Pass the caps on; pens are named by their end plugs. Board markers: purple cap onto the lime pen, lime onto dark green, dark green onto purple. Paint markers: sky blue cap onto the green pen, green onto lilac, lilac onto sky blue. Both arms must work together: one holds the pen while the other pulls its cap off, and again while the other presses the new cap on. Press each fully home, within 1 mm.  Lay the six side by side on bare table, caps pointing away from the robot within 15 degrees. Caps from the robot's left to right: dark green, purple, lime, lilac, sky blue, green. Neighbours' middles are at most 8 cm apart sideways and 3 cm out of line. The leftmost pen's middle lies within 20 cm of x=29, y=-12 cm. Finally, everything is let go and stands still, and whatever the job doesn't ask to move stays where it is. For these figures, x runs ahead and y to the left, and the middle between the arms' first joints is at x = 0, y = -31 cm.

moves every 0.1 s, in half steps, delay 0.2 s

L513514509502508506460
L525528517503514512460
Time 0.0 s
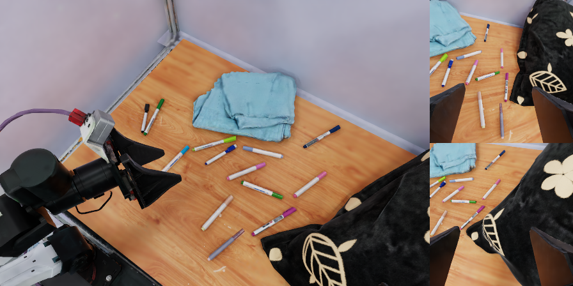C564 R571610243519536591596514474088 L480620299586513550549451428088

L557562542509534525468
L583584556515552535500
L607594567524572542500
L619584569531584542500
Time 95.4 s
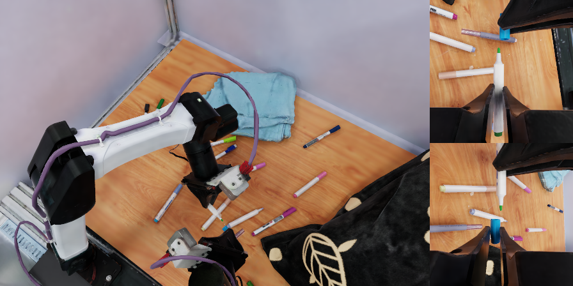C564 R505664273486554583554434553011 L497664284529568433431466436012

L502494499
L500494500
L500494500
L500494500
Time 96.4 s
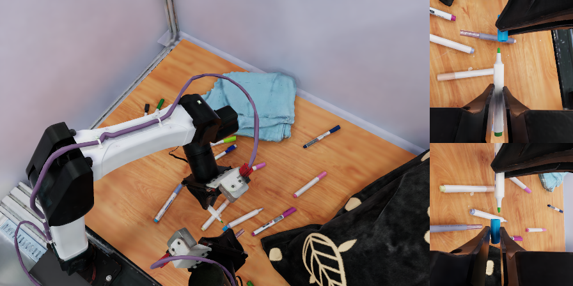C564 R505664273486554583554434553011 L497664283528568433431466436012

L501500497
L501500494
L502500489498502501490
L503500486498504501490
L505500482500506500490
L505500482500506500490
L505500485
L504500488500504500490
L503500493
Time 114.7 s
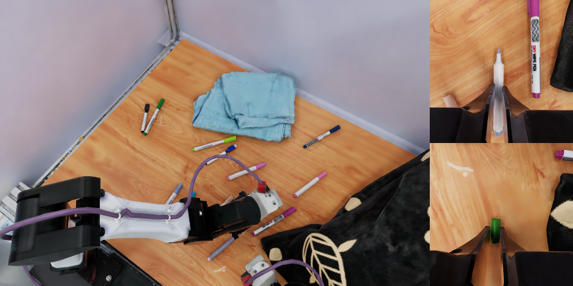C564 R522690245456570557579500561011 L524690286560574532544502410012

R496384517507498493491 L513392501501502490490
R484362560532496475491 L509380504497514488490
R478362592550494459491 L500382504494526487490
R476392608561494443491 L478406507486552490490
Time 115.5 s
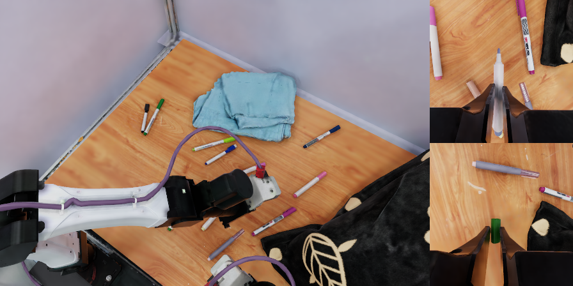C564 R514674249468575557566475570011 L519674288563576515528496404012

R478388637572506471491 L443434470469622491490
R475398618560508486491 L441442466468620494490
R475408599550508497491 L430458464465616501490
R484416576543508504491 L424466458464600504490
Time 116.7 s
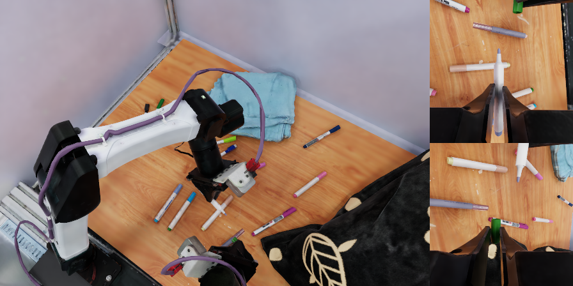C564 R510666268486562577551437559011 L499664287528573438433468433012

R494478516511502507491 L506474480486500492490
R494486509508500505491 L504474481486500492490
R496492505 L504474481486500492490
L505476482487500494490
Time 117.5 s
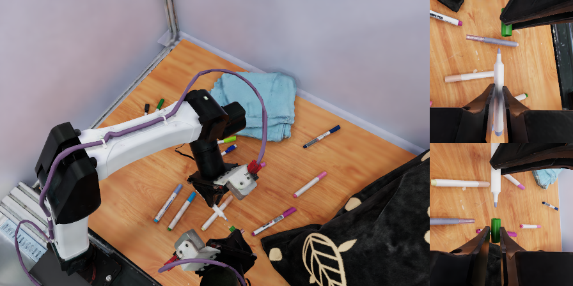C564 R509660272485553583554434552011 L500661284528569433431466436012

R501504497
R500504496 L499504503
R500504496 L499504503
R501504497 L499504503
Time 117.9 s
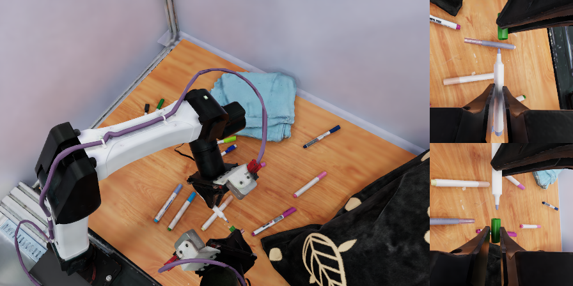C564 R509660272485553583554434552011 L500660283529567432431465437012

R501504497 L499504503
R501504497 L499504503
R501504497 L499504503
R501504497 L499504503
R502504496 L499504503
R502504496 L502500499
R502504496 L504498495
L506498494
L508496490
L506496491
L507496493
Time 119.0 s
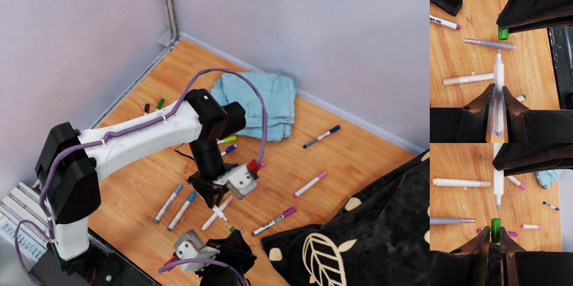C564 R509660272485554583554434553011 L500660283528567432430465437012

L505496497
L505496497
L505496497
L505496497
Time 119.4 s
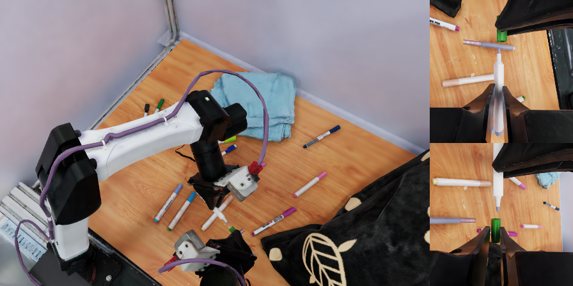C564 R509660272485554583554434553011 L500660282528567432430465437012

L503496498
L502496499
L501496502
L501496502
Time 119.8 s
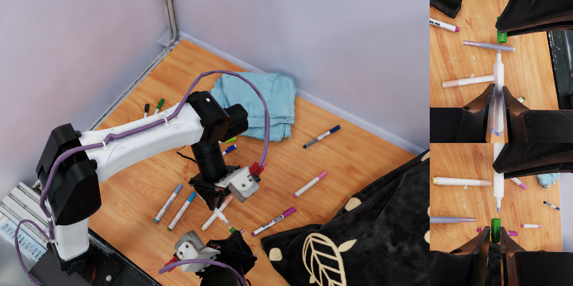C564 R509660272485554583554434553011 L501660282528567432431465437012

L501496502
L501496502
hold
hold
hold
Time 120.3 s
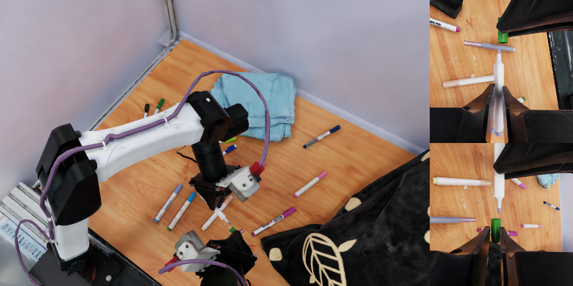C564 R509660272485554583554434553011 L501660282528568432431465437012

hold
L499498498
L500498496
L501498490502502499490
L501498487502504499490
L502498485
L499498484500504500490
L499498487
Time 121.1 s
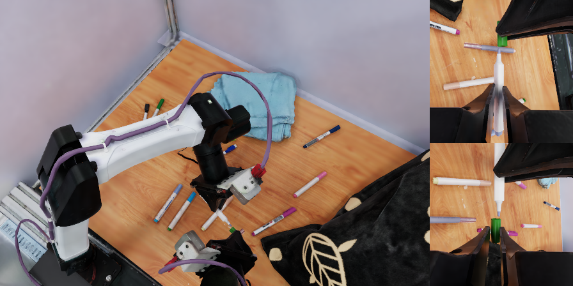C564 R509660272485554583554434553011 L502660281528568432430466438012

L498498489500504500490
L496498493
L495498496
L494498499
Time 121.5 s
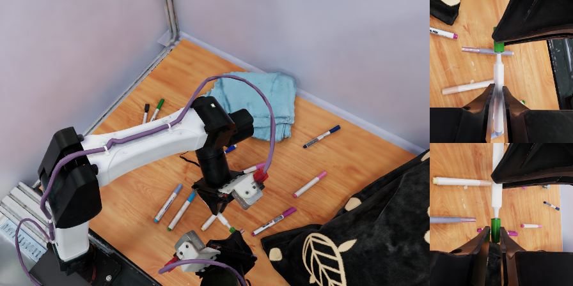C564 R509660272485554583554434553011 L502660279526568431429466439012

L494498499
L494498499
L494498499
L494498499
L494498499
L494498499
L496498498
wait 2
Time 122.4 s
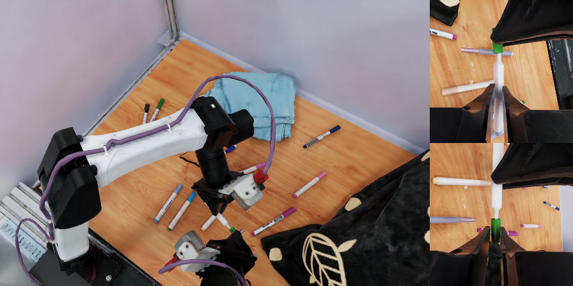C564 R509660272485554583554434553011 L502659279526568431428466439012

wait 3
L500502500
L503502501
L504502500
L506502498
L508502497
L507502496
R496500505 L508502490500494500490
R494500509 L509502485497488499490
R488494510502500503491 L513500483496488498490
R482488513503498505491 L517496482495490496490
R472476520509496511491 L523492476490494495490
R462468526511492514491 L530488472485496491490
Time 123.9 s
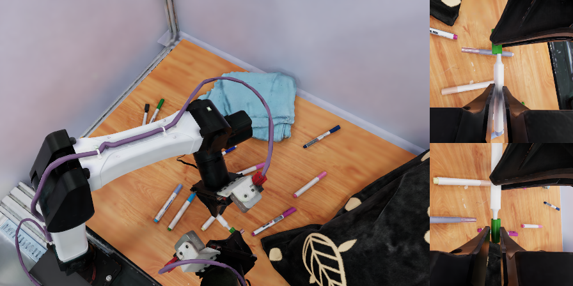C564 R509660272485554583553434553011 L502659278528569433429468437012

R448454533517488520491 L537482465481498486490
R436442541523486526491 L543478456478500481490
R423430546526482531491 L551472446473500477490
R414422552530480536491 L554468442470502474490
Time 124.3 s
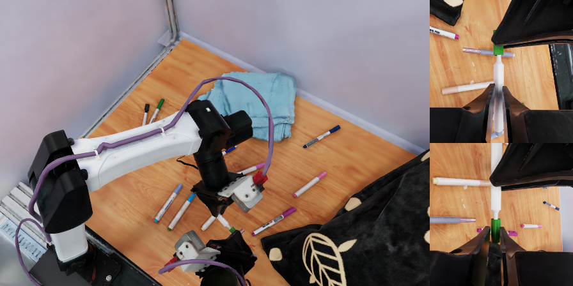C564 R509660272485553583554434552011 L503659278529569433430468436012

R416420551530480536491 L554466442471502473490
R418420547529482534491 L550464445471502476490
R422420545529482534491 L548464446471502476490
R422418545529482534491 L548464446471502476490
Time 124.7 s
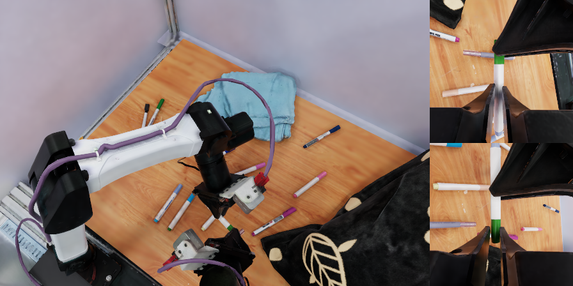C564 R508660273484553584554434552011 L504660277530568433430468436012

R452448528517490520491 L530476465481500486490
R483478511506498506491 L511490484491498496490
R498492504500500500491 L502496492494498502490
R511506495494504494491 L494502502499498506490
R510506496494504494491 L496502500
R508506495494502494491 L496500500
R505502497495502496491 L496500498
R503500498 L498498497497498502490
R503500498
R503500498
R503500498
R503500498
R503502498
R504502500
R504502500
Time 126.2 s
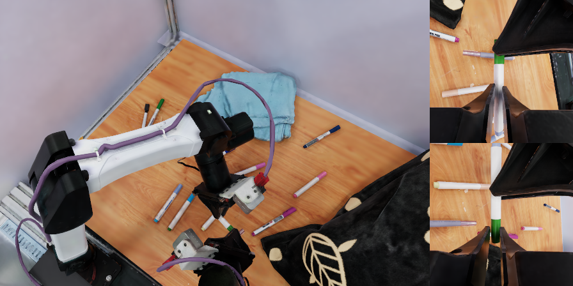C564 R508660273484554583554434553011 L503660277530568433430467436012

R504502500
R506502501
R506502501
R504502500
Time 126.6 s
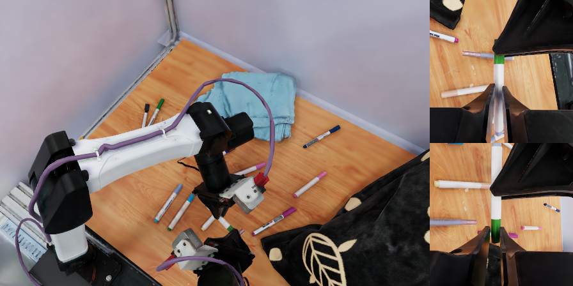C564 R508660272484555582553434554011 L503660277530568433430467436012

R503502501
R503502501
R504502500500502500523
R503502501500502500523
R503502501500502500520
R493498504 L504502502
R490496506503496505500 L507504503
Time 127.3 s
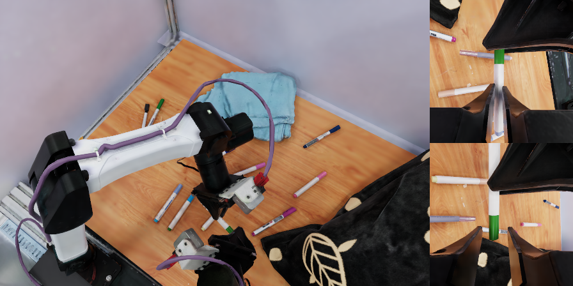C564 R510661272488556582553434553032 L503659277529568432431465436012

R489496505503496505500 L508504505
R487496506503496505500 L508504505
R491486489503496505500 L504506507503490498490
R496478472503496505500 L502510506505480497490
R527466450 L493518507510454494490
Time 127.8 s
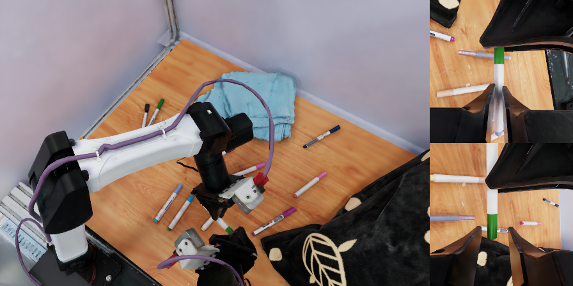C564 R510661272488556582553433553033 L503659276529568432432465436012

R556454431 L490518514517432489490
R581454441 L490524525522410491490
R591464461 L500526540525398491490
R574500475494496494500 L517526553529390489490
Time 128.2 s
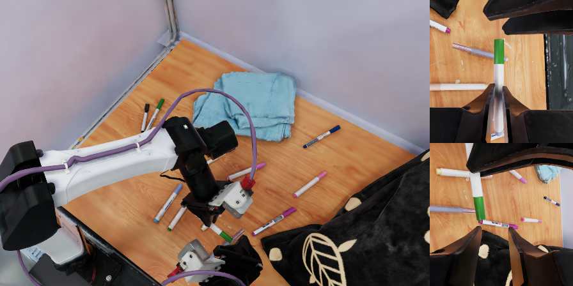C564 R513656266485553583555435552033 L497663273540569440445466424012

R549526476486492490500 L522526557529388489490
R518530477486488490500 L522524557529386489490
R502520480490488492500 L518520555530384491490
R499514484494492494500 L512518556531382492490
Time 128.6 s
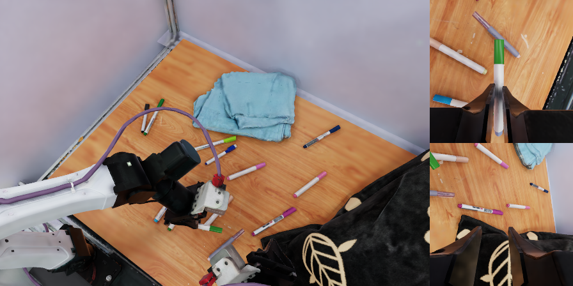C564 R525651264488551585558434548033 L492669275561575473487476404012

R501510487497494495500 L507514560532378494490
R501510487497494495500 L502512563530378495490
R501510487497494495500 L495512563531380497490
R502508489498496497500 L491510560528390496490
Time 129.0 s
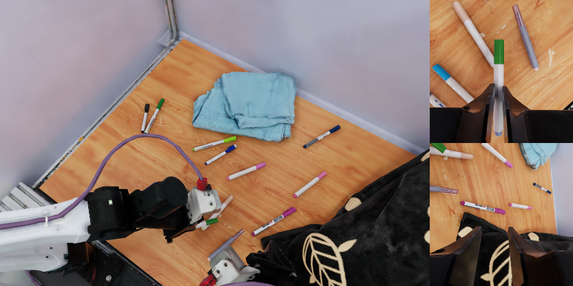C564 R525652264487553584556435551033 L490675277562578512532489406012

R503504493 L487512558527400497490
R502502496 L487528551522420498490
L492536543521436496490
L503540534519458493490
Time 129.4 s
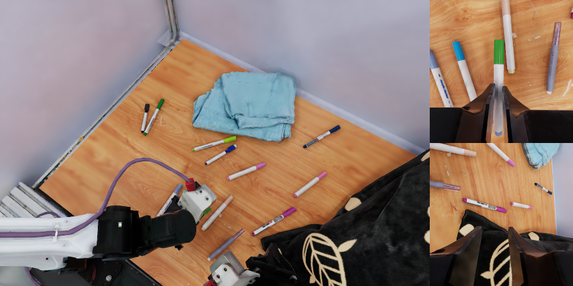C564 R525653262486554583554434552033 L487679281547577543570498428012

L508546528516472492490
L511538524515482490490
L518524522515488490490
L522508519514492489490
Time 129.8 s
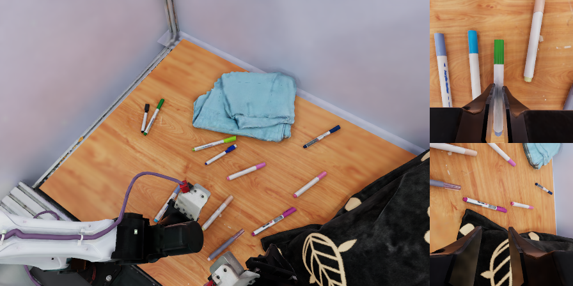C564 R525653262485554583554434553033 L485687284535577554582503442012

L521504518512494490490
L515502516512494493490
L511502517511494495490
L508500516511494498490
